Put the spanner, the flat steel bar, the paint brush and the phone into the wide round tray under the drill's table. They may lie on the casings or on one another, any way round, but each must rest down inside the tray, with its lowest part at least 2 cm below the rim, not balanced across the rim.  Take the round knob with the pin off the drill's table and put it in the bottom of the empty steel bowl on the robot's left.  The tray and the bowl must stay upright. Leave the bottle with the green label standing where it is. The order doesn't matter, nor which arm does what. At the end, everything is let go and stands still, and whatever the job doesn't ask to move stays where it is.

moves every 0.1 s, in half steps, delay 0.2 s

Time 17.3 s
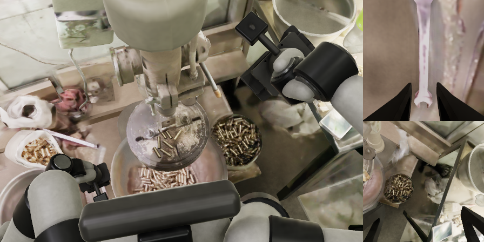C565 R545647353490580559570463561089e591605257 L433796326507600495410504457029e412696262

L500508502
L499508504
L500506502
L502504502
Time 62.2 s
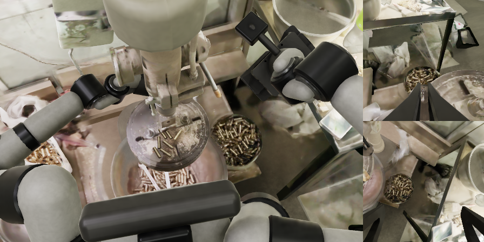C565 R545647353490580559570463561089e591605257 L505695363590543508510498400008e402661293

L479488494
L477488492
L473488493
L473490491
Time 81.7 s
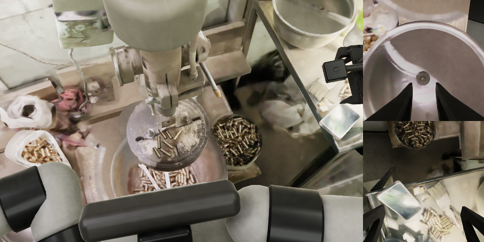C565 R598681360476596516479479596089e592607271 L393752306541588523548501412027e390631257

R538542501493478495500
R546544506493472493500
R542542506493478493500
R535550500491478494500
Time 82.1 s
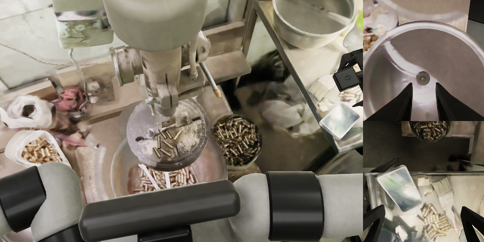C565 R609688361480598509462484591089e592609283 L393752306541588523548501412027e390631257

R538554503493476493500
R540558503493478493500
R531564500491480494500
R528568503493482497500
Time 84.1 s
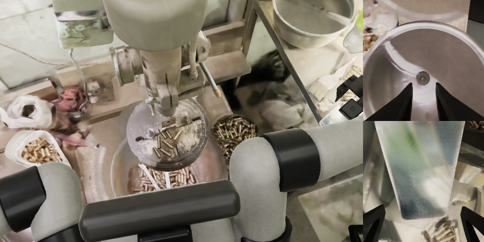C565 R622720362487599495437495577089e590631311 L393752306541588523548501412027e390631257

hold
hold
hold
hold
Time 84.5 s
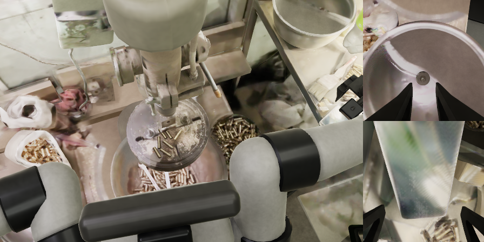C565 R622721362487599495437495577089e590631312 L393752306541588523548501412027e390631257

hold
R498506500
R496510497
R494510497
R493512497
R494514497
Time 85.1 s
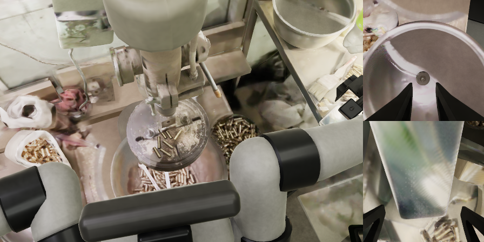C565 R622722363487599496437495577089e590631312 L393752306541588523548501412027e390631257

R493512497
R495514495
R496514497
R496512497
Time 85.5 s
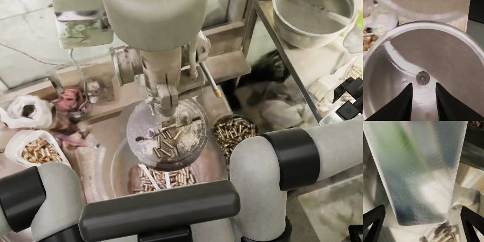C565 R622724363487599496437495578089e590632312 L393752306541588523548501412027e390631257

R496512497
R496514501
R494514499
R494514501
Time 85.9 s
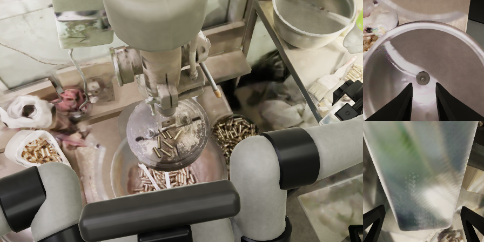C565 R622727362488599496437495578089e590633312 L393752306541588523548501412027e390631257

R498512500
R496514499
R498508500498498500460
R500502500500498500460
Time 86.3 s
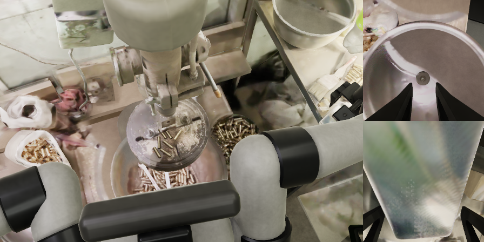C565 R621729362487599495437495577089e590634313 L393752306541588523548501412027e390631257

R498498500500500500460
R498498498500500500460
R496498499500500500460
R496500499500500502460
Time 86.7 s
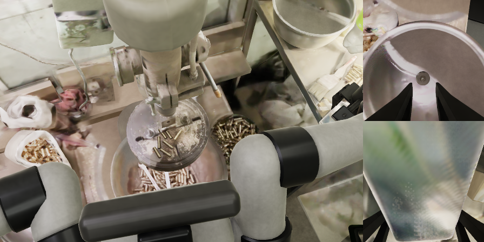C565 R621730362488599496436496577071e590635313 L393752306541588523548501412027e390631257

R496500499
hold
hold
hold
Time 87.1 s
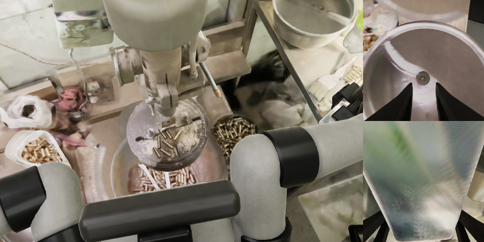C565 R621730362488599496437495577071e590634312 L393752306541588523548501412027e390631257

R496478499
R495456495
R484426499504498501490
R479406504510498502490
R462418507516496503490
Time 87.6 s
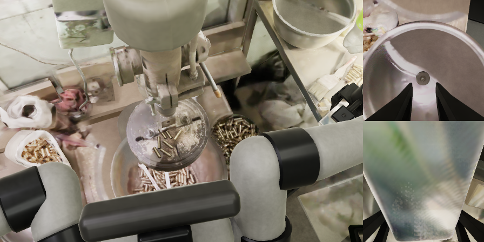C565 R618724360486599494436496576071e591629309 L393752306541588523548501412027e390631257

R454442506520496504490
R441454501519494506490
R462466505513498505490
R462476509515498505490
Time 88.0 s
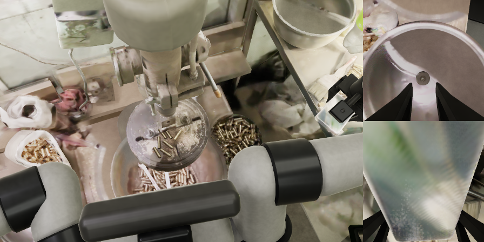C565 R608713359483599502432487572071e593618298 L393752306541588523548501412027e390631257

R446488506519496506490
R425492500521490508490
R457492504515494505490
R462498507516496503490
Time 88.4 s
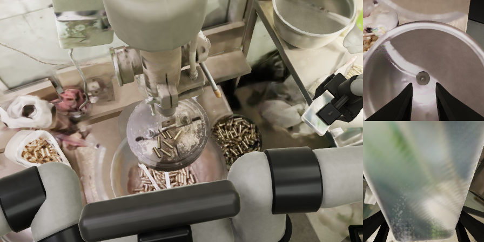C565 R596711360478597512431476568071e593614291 L393752306541588523548501412027e390631257

R450508509520496504490
R424514502521490508490
R455508504513494505490
R462510507515496505490
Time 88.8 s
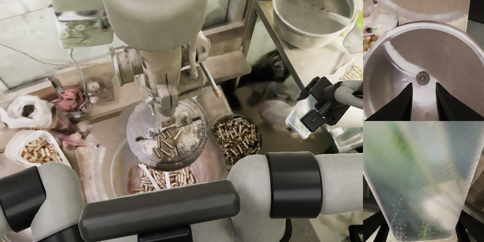C565 R585713360473594521429466562071e594612287 L393752306541588523548501412027e390631257

R453518512522494504490
R429530501519490508490
R453520501513494505490
R456522506513494505490
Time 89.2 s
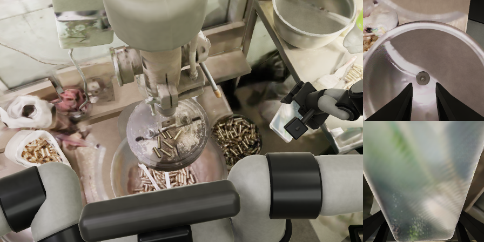C565 R575717360469590531429456555071e594613286 L393752306541588523548501412027e390631257

R445526510519492506490
R428536505519490508490
R448528496511492506490
R453526501513494505490
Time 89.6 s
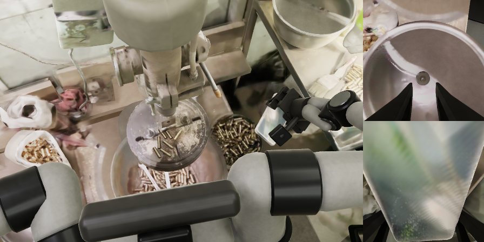C565 R566723361465585539428448547071e594615289 L393752306541588523548501412027e390631257

R448528509519494506490
R427538501519490508490
R442530493511492506490
R450526497511494506490
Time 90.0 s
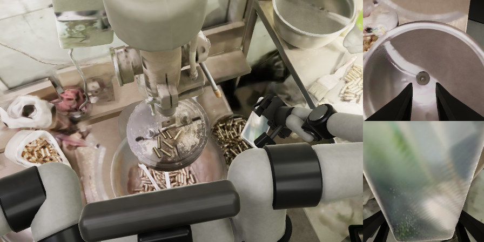C565 R556729362461579547429442539071e593620294 L393752306541588523548501412027e390631257

R447528502517494505490
R431538499519492506490
R443528491511492506490
R445526490509492506490
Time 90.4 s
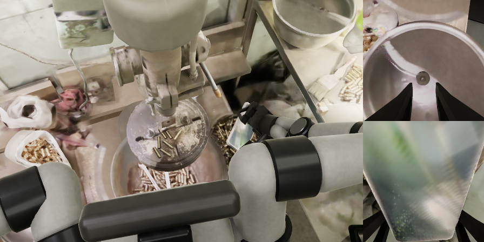C565 R547735362457573553429436530071e593626300 L393752306541588523548501412027e390631257

R442528495515494505490
R428536491517494507490e497566526
R447526488509494506490e502550511
R452526483506498503490
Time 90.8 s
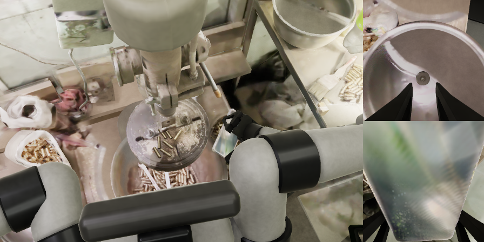C565 R536742360453567557430432522071e591635306 L393752306541588523548501412027e390631257

R448528484510500500490
R428530481512498502490
R444520482506496503490
R453524477502500498490
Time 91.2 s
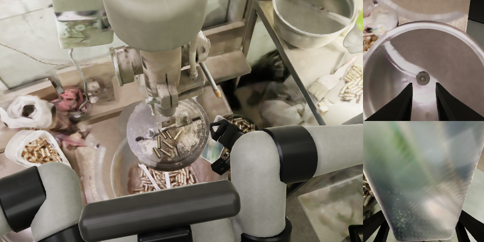C565 R526747357452563561431430518071e590645309 L393752306541588523548501412027e390631257

R453526477505502495490e489550504
R435532468503502496490e482562507
R449522470
R463526471495504493490
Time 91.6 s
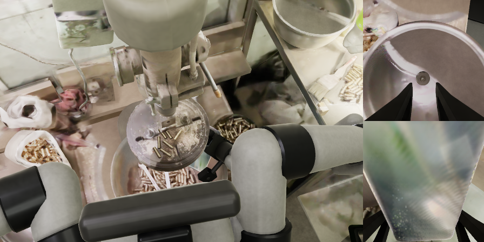C565 R518754351456564563429432519071e587654311 L393752306541588523548501412027e390631257

R475538469494508487490
R467546461490508486490
R471530468493504493490
R483530472490506488490
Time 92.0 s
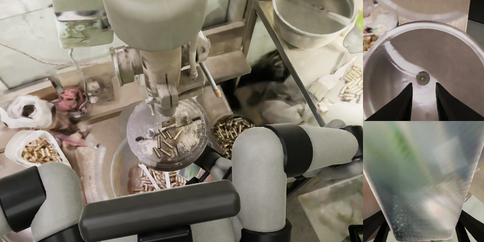C565 R512762344464571560425440526071e583663313 L393752306541588523548501412027e390631257

R493538472487508481490
R490532476488506486490
R483522470488504486490
R489518472487506483490
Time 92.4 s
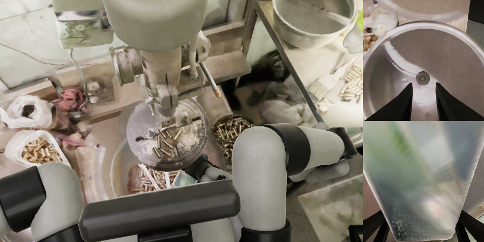C565 R511769339474579556421450534071e579668314 L393752306541588523548501412027e390631257

R484512477486504485490
R487500495495502493490
R489502506499502496490
R491508504497502495490
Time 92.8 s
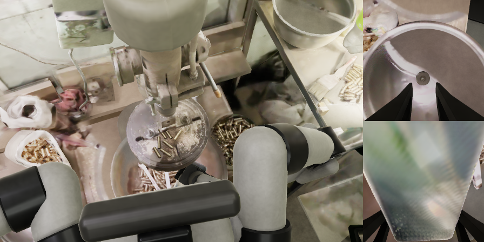C565 R510773332486587547417464542071e575671316 L393752306541588523548501412027e390631257

R489512502495502493490
R489512502495502495490
R487510504497502495490
R489512502497502495490
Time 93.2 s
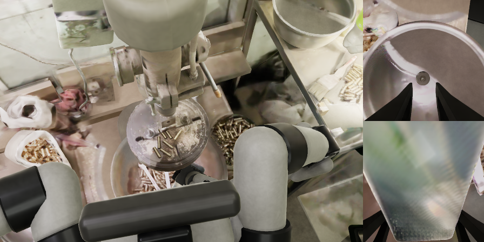C565 R508776331490589544416468544071e573673317 L393752306541588523548501412027e390631257

R490512500495500495490
R496506501
R497502504
hold
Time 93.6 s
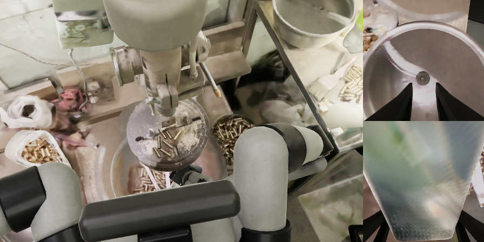C565 R507777332492590542415472545071e571674318 L393752306541588523548501412027e390631257

hold
R498504502
R498508502
R499508504
R500510502
R500510500
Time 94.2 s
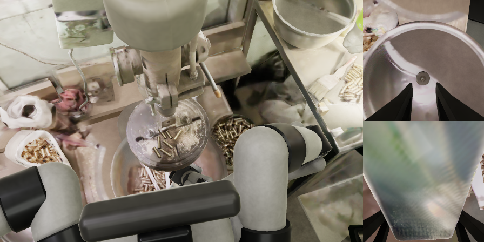C565 R507778332493591542415472545071e570675318 L393752306541588523548501412027e390631257

R500512500
R500512500
R500512500
R500510498
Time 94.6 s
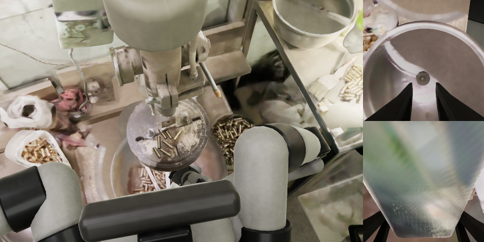C565 R507780332493591542415472545071e570676317 L393752306541588523548501412027e390631257

R500510498
R500512498
R500512498
R500506498500502500518
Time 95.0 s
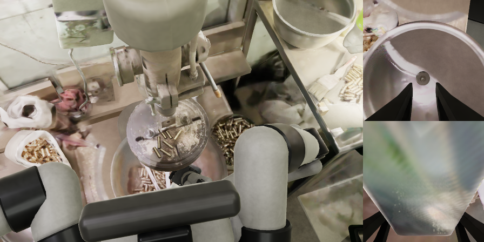C565 R507782332493590542415472545071e569677317 L393752306541588523548501412027e390631257

R500500500500500500518
R500500500500500500516
R504500499
R505500497
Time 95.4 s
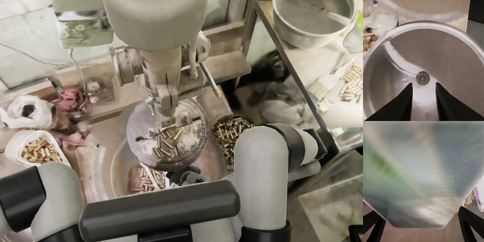C565 R506781333492590543416471545084e569677317 L393752306541588523548501412027e390631257

R505500497
R508482489
R511462484502500500500
R513460508513498508500
R515468541524496515500
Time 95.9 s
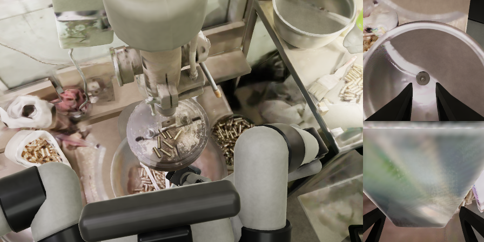C565 R506779329491591541415472545086e570676317 L393752306541588523548501412027e390631257

R524462555529494520500
R526452556530492522500
R536438560530490522481
R537426564529488522481
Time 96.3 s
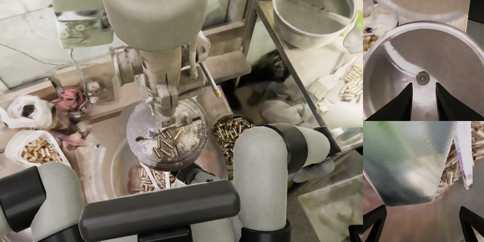C565 R510771338479580556419454535086e576670315 L393752306541588523548501412027e390631257

R551420575525490517489
R559422576520492512500
R570428572513496508500
R576432571511498506500
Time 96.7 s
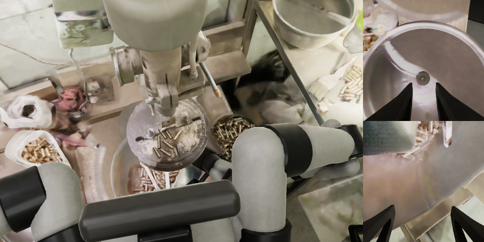C565 R518757351464567565423439520065e585658312 L393752306541588523548501412027e390631257

R583434566508500501500
R584436560
R585434557498502498500
R588432553495506495500
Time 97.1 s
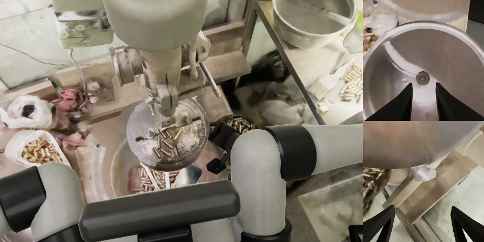C565 R531746362461564567425436517065e590645309 L393752306541588523548501412027e390631257

R593428548492510490500
R594428544490510488500
R593428538486512487500
R597430534483516485500
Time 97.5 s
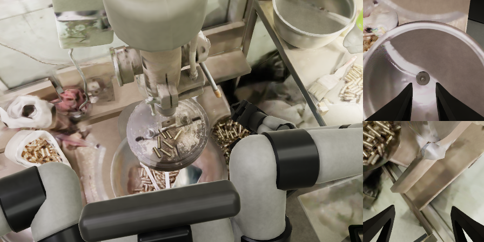C565 R550732372467570563423442525065e593629301 L393752306541588523548501412027e390631257

R602430531479518480500
R602430529477518480500
R602432529477518481500
R605436528477520481500
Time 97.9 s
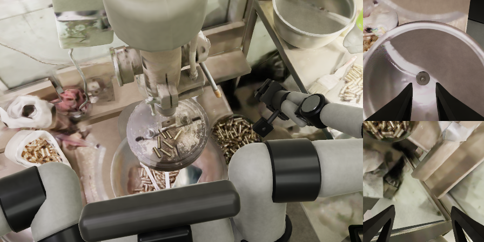C565 R568720377482583553420457542065e594618294 L393752306541588523548501412027e390631257

R591450523479518484500
R576462520482514487500
R568472517482512487500
R535484511489506492500
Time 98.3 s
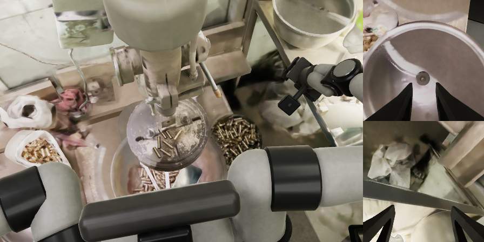C565 R588710382499592540422474557065e594614292 L393752306541588523548501412027e390631257

R536488515491506494500
R552490516485510493500
R573486524482514488500
R540494514489508492500
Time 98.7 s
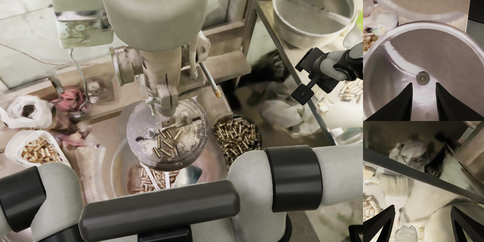C565 R598706385507595531425484564065e593615295 L393752306541588523548501412027e390631257

R532518512489506494500
R544532514485506493500
R558534517485510491500
R533524510489506494500
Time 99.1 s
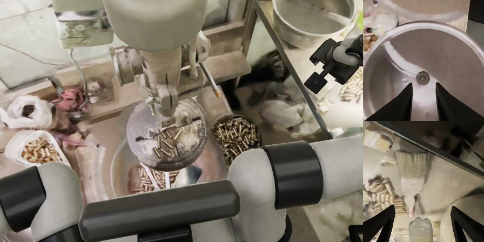C565 R608707388513597521429494570065e592618301 L393752306541588523548501412027e390631257

R514532503493500497500
R507536503
R510538502
R506532501
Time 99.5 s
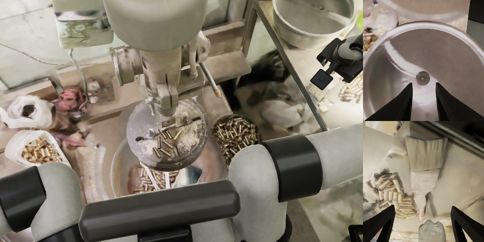C565 R613711390517597516431500572065e590623307 L393752306541588523548501412027e390631257

R504524503500500498500
R505518505
R507516505
R507514505
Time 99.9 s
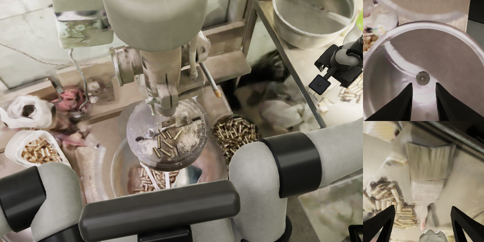C565 R614718389516598515430501572065e590626310 L393752306541588523548501412027e390631257

R506516503500502498500
R505516505
R506510503
R504504503
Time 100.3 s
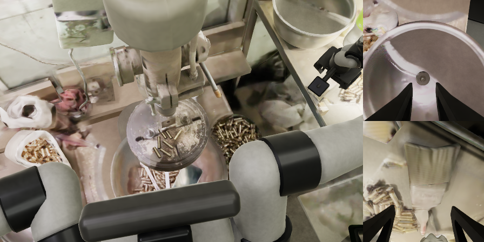C565 R614720389517598514431501572065e590627311 L393752306541588523548501412027e390631257

R506500503
R506498503
R506498503
R504500503
R504500503
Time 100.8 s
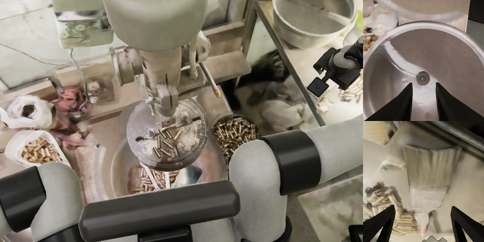C565 R614721389517598514431501572065e589628311 L393752306541588523548501412027e390631257

hold
hold
hold
hold
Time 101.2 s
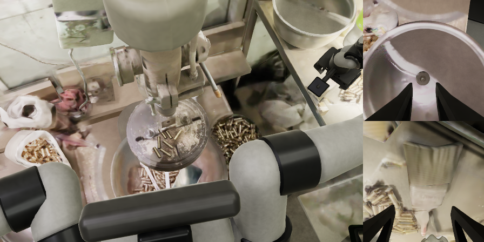C565 R615721390518597515431501572065e589628311 L393752306541588523548501412027e390631257

R496504501
R494510501
R492510501
R490512500
R490514500500498502500
R490514500
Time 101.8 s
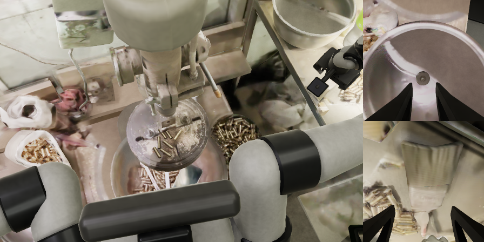C565 R615722390518597515432501573065e589629312 L393752306541588523548501412027e390631257

R492514499
R494514499
R498512500
R498514500
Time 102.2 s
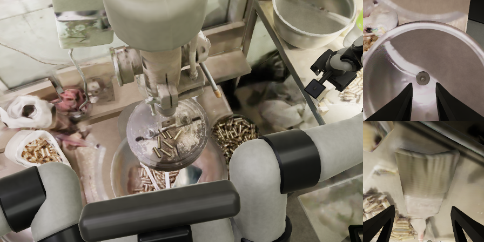C565 R613724390517597515431501572065e589630312 L393752306541588523548501412027e390631257

R498514500
R498512502
R500512502
R500514502
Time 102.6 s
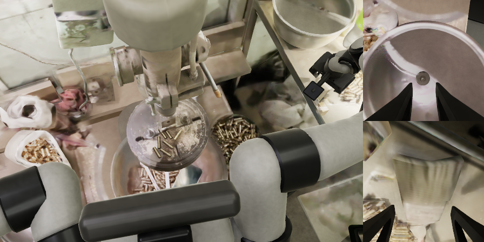C565 R613727390517597515431501572065e589631313 L393752306541588523548501412027e390631257

R500512500
R498506500500500502460
R498500502500500500460
R498498502500500500460
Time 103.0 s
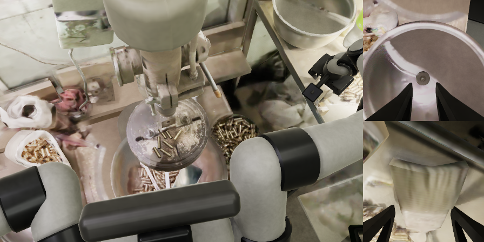C565 R613729390517597515431501572052e589632314 L393752306541588523548501412027e390631257

R498498500500500500460
R498500500500500500460
R498500500500500500460
hold
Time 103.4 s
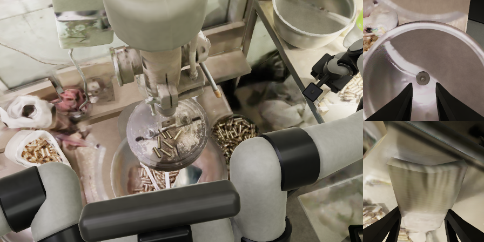C565 R614729390517597515431501572049e589633314 L393752306541588523548501412027e390631257

hold
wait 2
R498484500490500508490
R496466497483500517490
R491450494482500521490
